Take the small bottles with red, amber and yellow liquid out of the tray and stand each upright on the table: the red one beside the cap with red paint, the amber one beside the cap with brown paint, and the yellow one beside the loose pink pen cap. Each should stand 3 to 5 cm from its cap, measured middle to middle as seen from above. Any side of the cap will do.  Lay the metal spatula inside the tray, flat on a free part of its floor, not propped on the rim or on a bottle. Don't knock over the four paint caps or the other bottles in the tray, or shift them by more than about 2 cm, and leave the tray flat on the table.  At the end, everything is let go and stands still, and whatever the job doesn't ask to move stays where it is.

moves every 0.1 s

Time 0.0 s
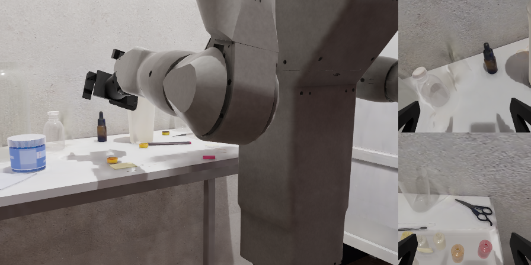C510 R539520583447534578582497557089e625511450 L438523515449536578585532542089e513508374

R501504505498494497460 L498496494499502499500
R502506512497489494460 L495493488498504498500
R504506517497485492466 L490489479497509496500
R507502522498485491487 L489488475495512495500
R503502517497483491500 L488488475494513495500
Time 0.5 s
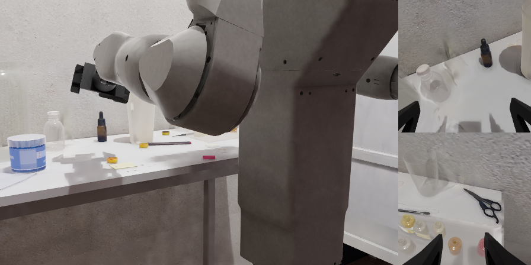C510 R539524586437544564570496571040e634512461 L436519509460541582591527530089e506504367

R503503516497483491500 L491489478494514495500
R504503515497483491500 L491492479494514494500
R504503515497483491500 L491493479494514494500
R504503515497483491500 L490493480494514494500
R504502515497483491500 L490494480494514494500
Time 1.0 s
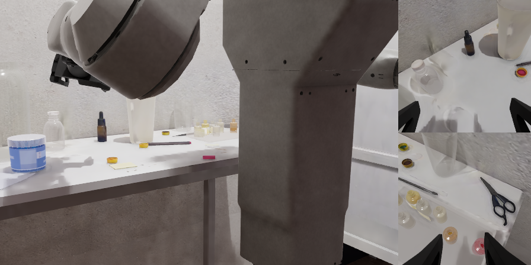C510 R539528591428559536541495591040e649506489 L432513497491553584599516501089e487493355

R504503515497484491500 L487496479494514495500
R505503516497484491500 L487496478494513495500
R505504516497484491500 L487495479495513495500e473481492
R505503517498486492500 L488496481496511495500e479486496
R504499517500490495500 L489498486497507496500
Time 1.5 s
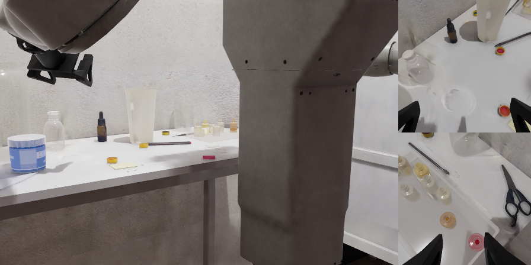C510 R541533594430571511515499599040e657497512 L427510487514560579597506478089e473483350

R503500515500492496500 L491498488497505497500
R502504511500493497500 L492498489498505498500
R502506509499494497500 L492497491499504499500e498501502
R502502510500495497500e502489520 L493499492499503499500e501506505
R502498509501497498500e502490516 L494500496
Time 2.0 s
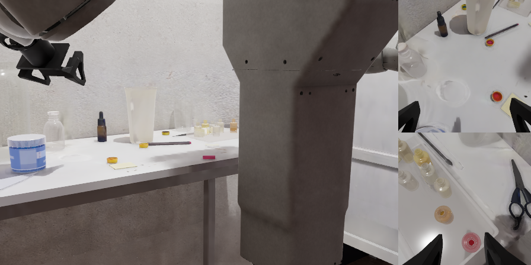C510 R541537596433575501504502600040e657494522 L426510482524561575595501470089e470481349

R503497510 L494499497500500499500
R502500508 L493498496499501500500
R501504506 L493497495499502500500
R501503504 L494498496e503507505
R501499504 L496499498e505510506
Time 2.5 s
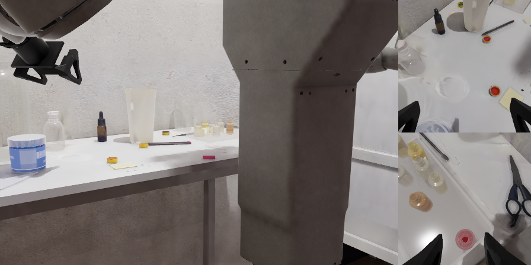C510 R542539598434575501503501600040e657493523 L424509480526562574594500467089e470481350

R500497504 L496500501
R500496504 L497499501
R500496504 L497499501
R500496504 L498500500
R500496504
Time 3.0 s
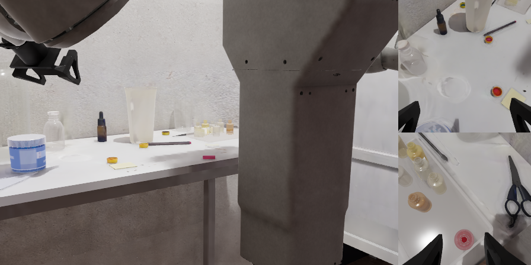C510 R541539598434575501503501600040e657493523 L424509480526562574594500467089e471482351

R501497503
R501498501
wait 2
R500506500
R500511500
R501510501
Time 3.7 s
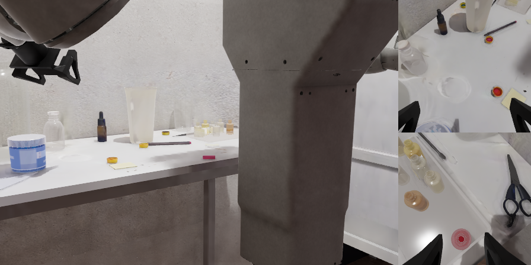C510 R542540599434575502503500600040e657493523 L423509480525562574595500467089e471482351

R500509500
R499508500
R499508500
R499508500
R499505500
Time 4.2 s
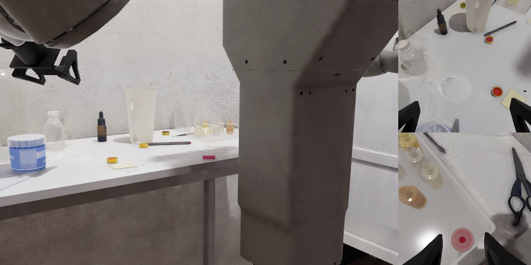C510 R542544599434575502503501600040e656494523 L423509480525562574595500467089e471482351

R499505501
R499506501
R500506501
R500503500
hold
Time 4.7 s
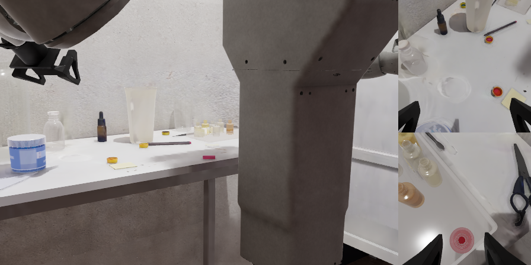C510 R542546599434575502503501600040e655495522 L423509480525562574595500467089e471482351

hold
hold
R499500500500500500460
R499500500500500500460
R499499500500500500475
R500500500500500500489
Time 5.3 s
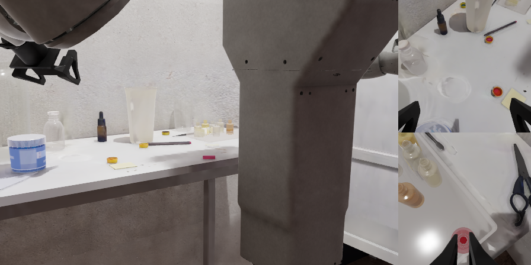C510 R542546599434575502503501600011e655495522 L423509480525562574595500467089e471482351

R500500500500500500490
R500500500500500500490
R500489500
R500479500
R495464494500498500490
R493454490500497500490
R485466481500496500490
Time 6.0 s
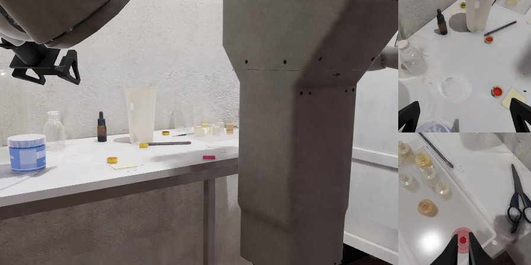C510 R539533596434575500501500600010e657493524 L423509480525562574595500467089e471482351

R479483475501496500490
R476494471500496500490
R483499477499497500490
R483498479499497500490
R481496479500496500490
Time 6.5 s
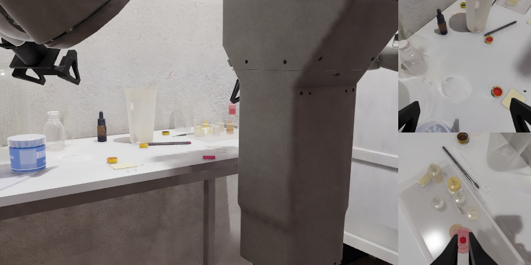C510 R529531584434575496495501600010e654494524 L423509480525562574595500467089e471482351

R476495474501495501490
R483496481500497501490
R482498480499497500490
R480499477500496500490
R476496474501495501490
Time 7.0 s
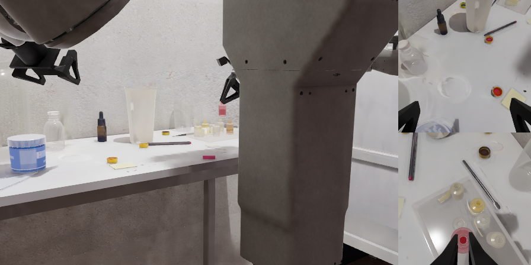C510 R521530575435575492489500599010e651497525 L423509480525562574595500467089e471482351

R482497480500496501490
R483498480500496500490e491502506
R480498479500496500490
R476496476500495500490
R484497483500496500490
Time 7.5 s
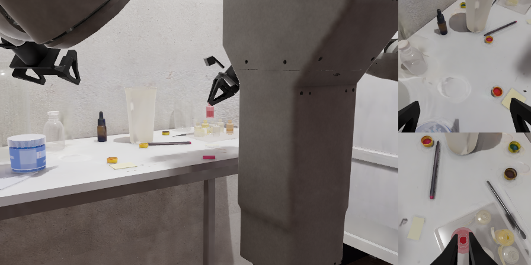C510 R511530563435575487481500598010e645499526 L423509480525562574595500467089e471482351

R482497480500495501490
R480498477500495500490
R476497473500494500490
R481495480500496501490
R482496481500496501490
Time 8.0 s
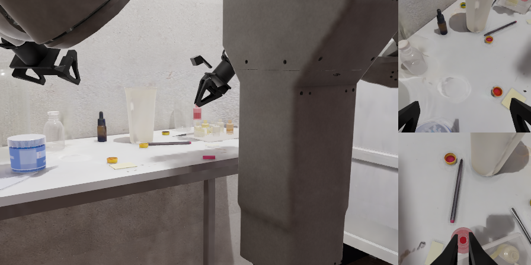C510 R500530550436575481472500596010e637503527 L423509480525562574595500467089e471482351

R480498479500495500490
R476498473500494500490
R482496481499496501490
R482497481499496501490
R480499478500495500490
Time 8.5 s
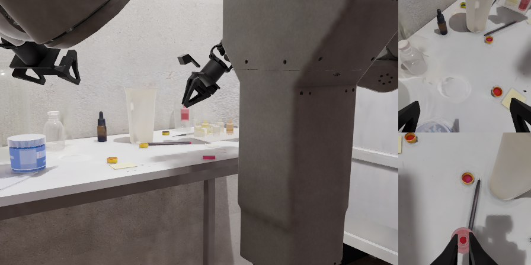C510 R491529539438575476464500593010e629506528 L423509480525562574595500467089e471482351

R476499474500495500490
R481496480499496501490
R482496480499496500490
R480499478500495500490
R475499476501495500490
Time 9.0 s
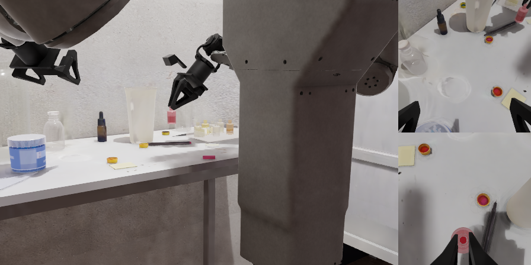C510 R482530529440575472457500590010e621508529 L423509480525562574595500467089e471482351

R481497480500496501490
R482497478499496500490
R480498478499496500490
R476499476500496500490
R481497480500497501490
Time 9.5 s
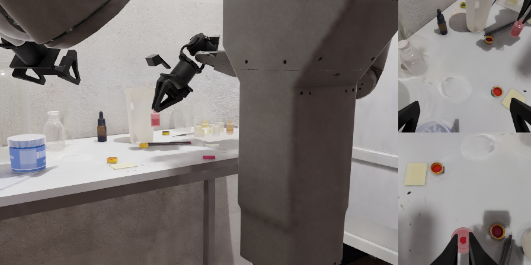C510 R471530516442575467450500587010e609511528 L423509480525562574595500467089e471482351

R482498478499497500490e479507489
R480501476499496500490e476507488
R476504473499496500490
R483501479
R483502480500498500490
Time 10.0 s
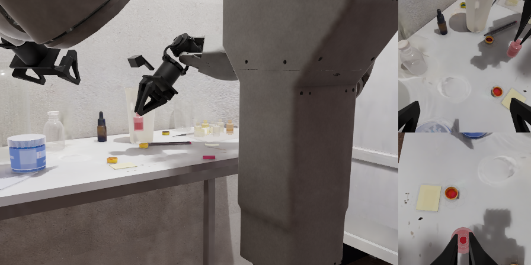C510 R462530504445574462445501583010e598513523 L423509480525562574595500467089e471482351

R482505482500498500490
R482507484
R489503487e488505487
R492504489500498500490e492505486
R494509491
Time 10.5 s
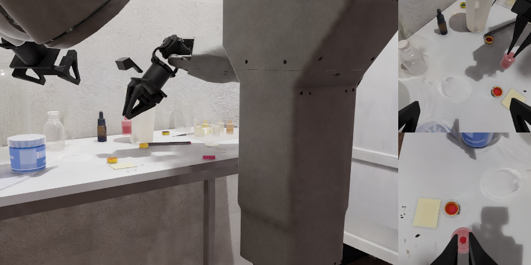C510 R456533499445575463443499582010e592515519 L423509480525562574595500467089e471482351

R495512491
R496509492
R497507492
R498507495
R499508496
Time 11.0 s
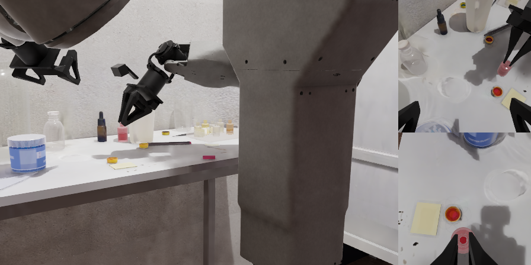C510 R454536497446575462443500582010e590516517 L423509480525562574595500467089e471482351

R500509497e500504486
R500509497e500505484
R501506493
R501503496
R501501498
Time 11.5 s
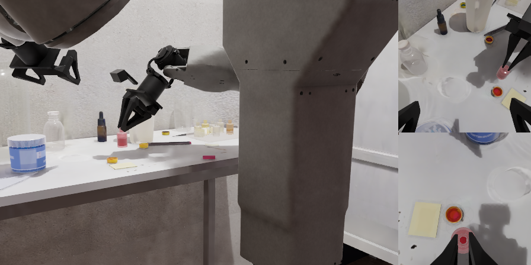C510 R454539496446575462443500582010e590517513 L423509480525562574595500467089e471482351

hold
hold
R503505498
R505510497
R505509498
R504510499
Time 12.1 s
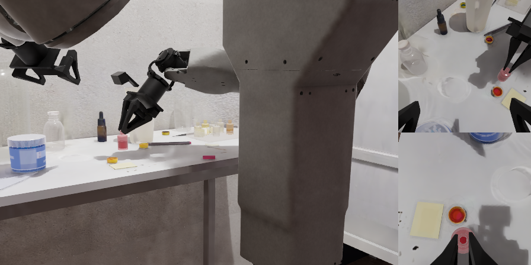C510 R454541494446575461442500582010e591517511 L423509480525562574595500467089e471482351

R502509500
R501510500e502503488
R502511499e502504486
R502509498
R501506495
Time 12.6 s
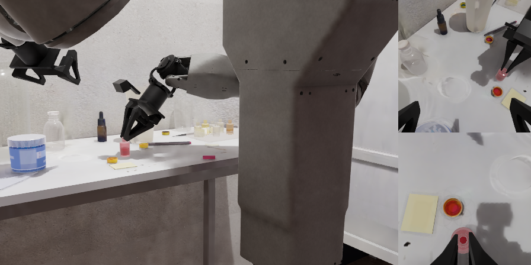C510 R455545496446575463443500582010e592518508 L423509480525562574595500467089e471482351

R500506497
R500505498
R501504499
Re500502493
Re500502493
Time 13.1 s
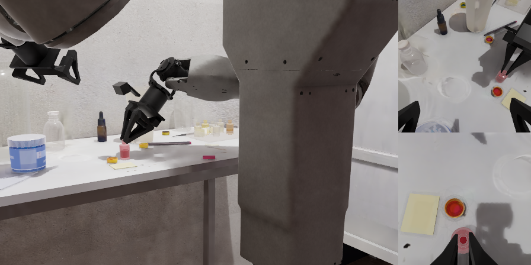C510 R455547495446575462443500582010e592518507 L423509480525562574595500467089e471482351

R500500497
hold
hold
hold
R500500500500499500540
R500500500500499500540
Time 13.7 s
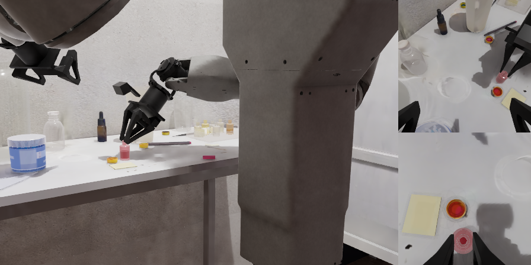C510 R455547495446575462442500582028e592519506 L423509480525562574595500467089e471482351

R500500500500500500534
R500500500500500500513
R501490501
R501480503e498501496
R509468512500502501500e505500500
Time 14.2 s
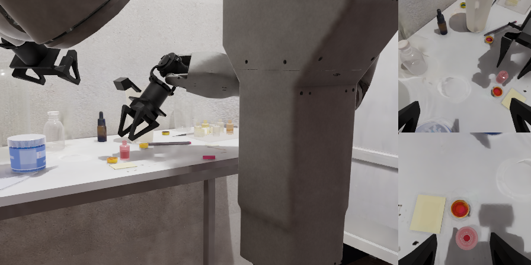C510 R456542496446575461442500581051e592518506 L423509480525562574595500467089e471482351

R515460522500504501500
R523471524500504500500
R527488530501505499500e523500503
R526496534501506499500e523500497
R518500514499503499500
